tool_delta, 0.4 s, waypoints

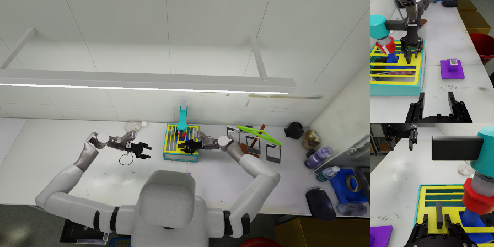R 1 1116 593, -94 34 7, 7 0 100, 31. L -192 1033 513, 86 50 -4, -4 -1 -100, 45. Camera 1235, 1 82 57, 100 -1 0

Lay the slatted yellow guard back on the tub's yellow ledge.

R522504454499501499501 L500500500500500500501
